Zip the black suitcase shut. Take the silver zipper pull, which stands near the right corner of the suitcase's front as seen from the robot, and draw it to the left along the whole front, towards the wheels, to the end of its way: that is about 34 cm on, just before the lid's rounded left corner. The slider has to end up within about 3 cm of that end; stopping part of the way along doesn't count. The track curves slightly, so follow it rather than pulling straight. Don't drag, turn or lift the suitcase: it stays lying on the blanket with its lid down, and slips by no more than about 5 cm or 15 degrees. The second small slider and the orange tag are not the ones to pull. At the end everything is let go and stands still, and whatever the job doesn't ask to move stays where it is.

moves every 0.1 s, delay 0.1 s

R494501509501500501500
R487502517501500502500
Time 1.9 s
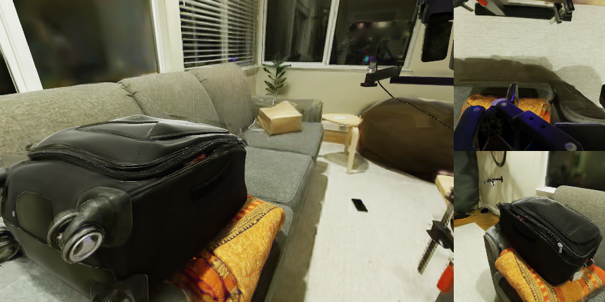C524 R553508311513599495456501410088e656412283

R478505529502500504487
R472506540502499505487
R469506544502499505491
R467506546502498505492
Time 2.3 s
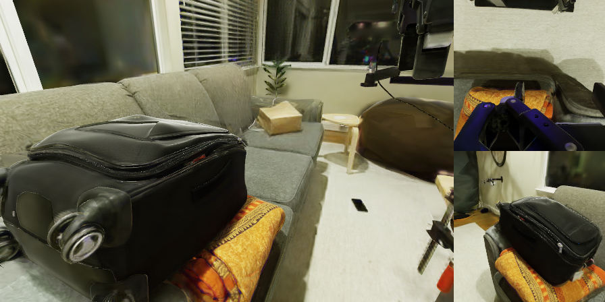C524 R549510317509600496455501411075e653411284

R465507546502498505492
R465507545503498505492
R465508545503498505492
R465509545503498505491
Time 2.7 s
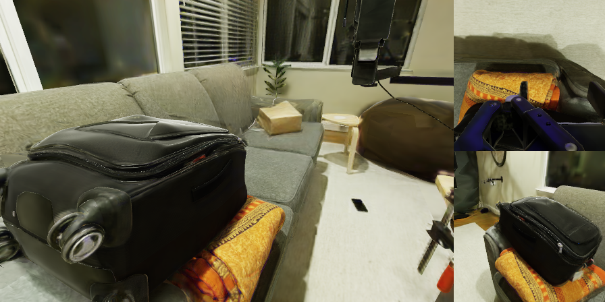C524 R540513328504600499455500410066e645409288

R466509544503498505494
R466510545503498505492
R466511546503498505492
R467512545503498504494
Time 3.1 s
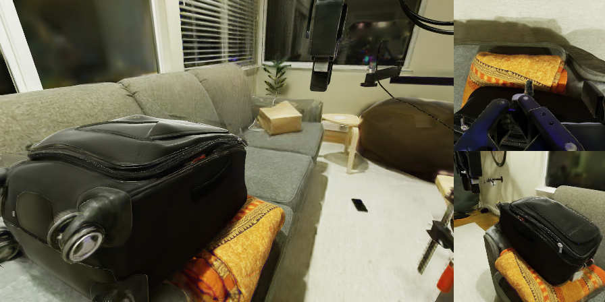C524 R532516339498600501456500410054e636407293

R466513545503498504492
R466514546503498505492
R466514545503497505494
R466515546503497505492
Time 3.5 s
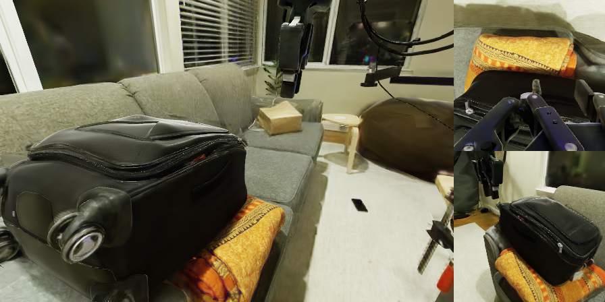C524 R525519349494600503456500410042e628407298

R466516546503498505492
R467516545503498505494
R467518545503498505500
R466519545503498505500
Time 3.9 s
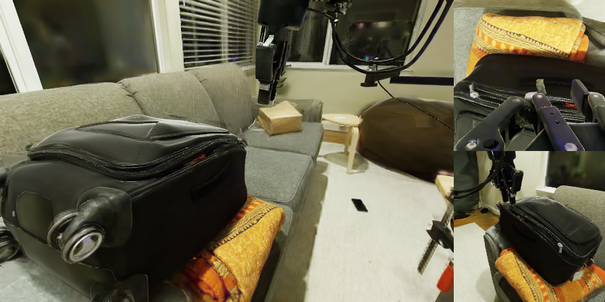C524 R516525361488599505457500410034e617409305

R467518544503498506500
R467518542503498506500
R469517538503498506500
R472515533502498505500
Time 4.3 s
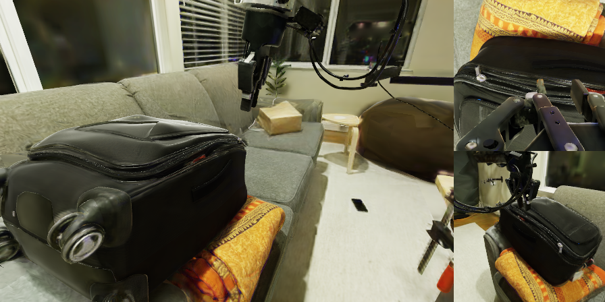C524 R510530371484598508458501409034e609411311

R475512528501499505500
R478509524501499504500
R481506521501499504500
R484504518501499503500
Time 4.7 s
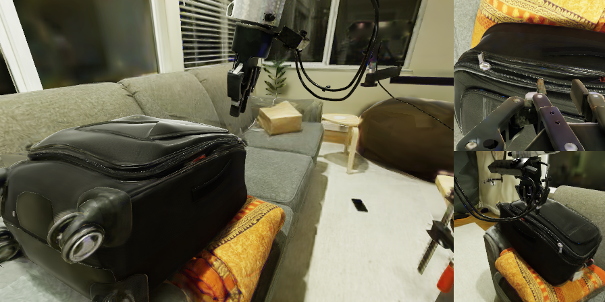C524 R504535379481598510458501409034e603415316

R486503516501499503500
R487502515500499503500
R488502515500499503500
R488503515501499503500
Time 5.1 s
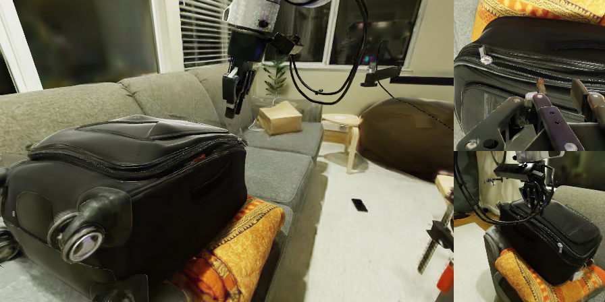C524 R501537382480597510459501409034e600416318

R489502514501499503500
R490501511501499503500
R492500509
R493498508
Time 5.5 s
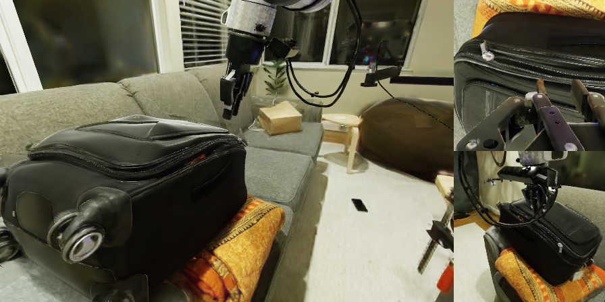C524 R500538384479597511459501409034e599417320

R494498507
R494497507
R495498506
R497499504
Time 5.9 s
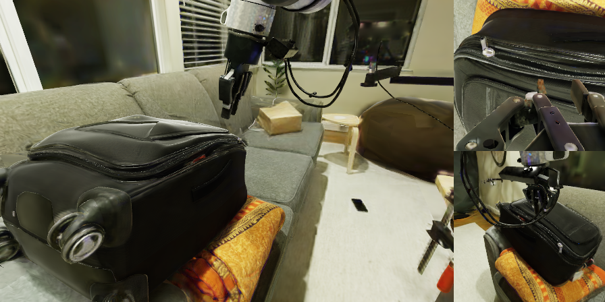C524 R499538385477597511459501409034e598418320

R498500502
hold
hold
hold
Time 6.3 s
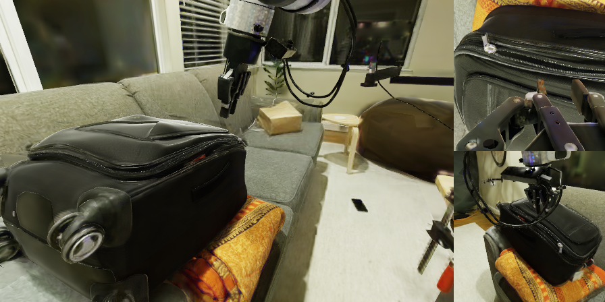C524 R498538386476597511459501409034e598418321

hold
R507505506500498500500
R513509513500496500500
R522516522500493500500
R528522528500492500500
R530524527500492500500
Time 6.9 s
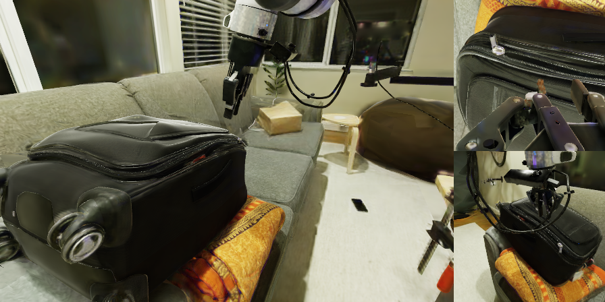C524 R501539389476597510463501407034e598418322

R529526526500491500500
R527527523499490500500
R524526521499490500500
R520530521500490500500
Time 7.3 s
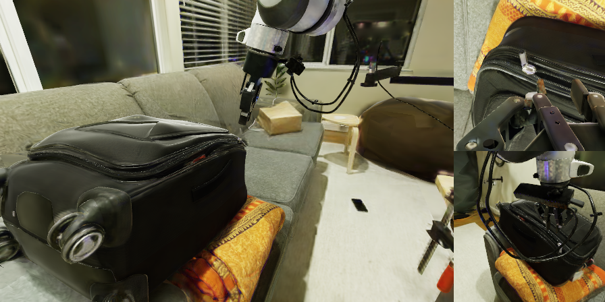C524 R511548400476597508472500404034e598421329

R515533521500491500500
R510533519500491501500
R503525513500493501500
R497523509500494501500
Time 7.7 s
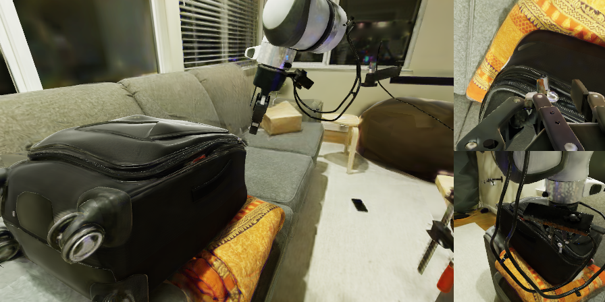C524 R518557407476597505481501402034e598425335

R492520505500495501500
R489518502500495501500
R490517502499496501500
R492514502499497501500
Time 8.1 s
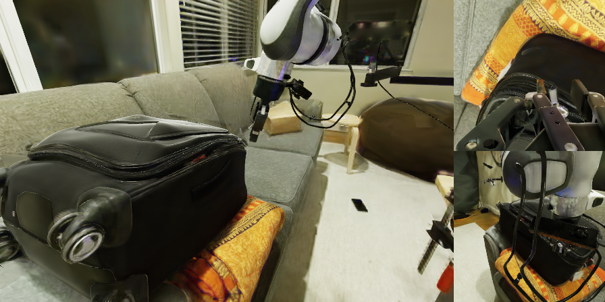C524 R517563409475597504486501401034e596429340

R493511502500497501500
R493509501
R492508500
R492508499500498501500
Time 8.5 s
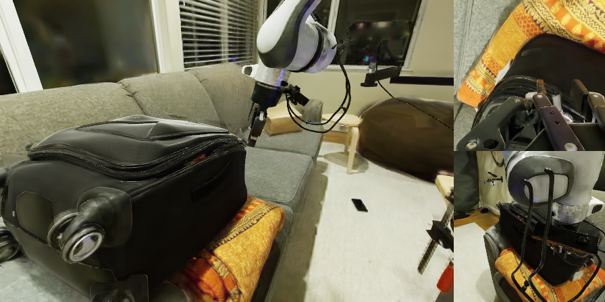C524 R516567409475597503488500401034e594432342

R493508499
R494505500
R496503500
R497500500
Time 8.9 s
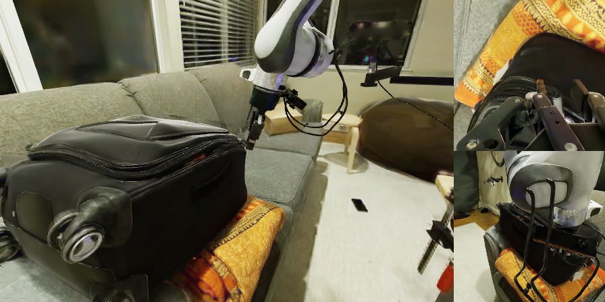C524 R515569409475597503489500401034e593433343

R497499499
R497499499
R497499498
R498499499
hold
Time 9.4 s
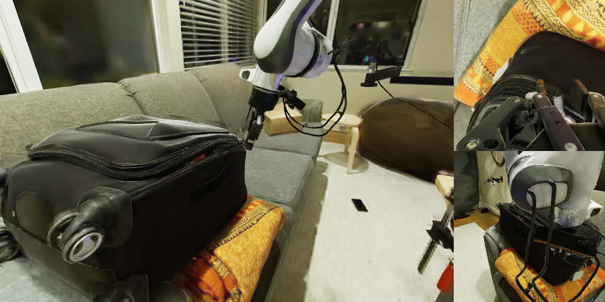C524 R514569409474597503489500401034e593433344

hold
hold
hold
hold
R500501499500499500467
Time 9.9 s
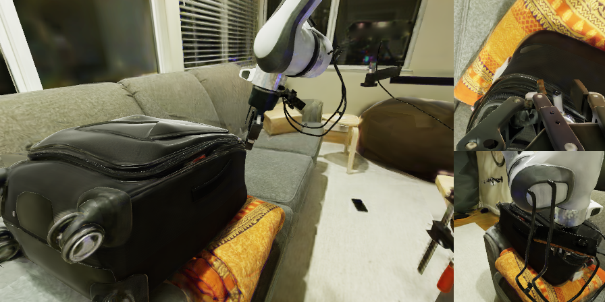C524 R514569409474596503490500401034e593433344

R500501500500499500467
R501500500500499500470
R501500500500500499480
R501500500500500499489
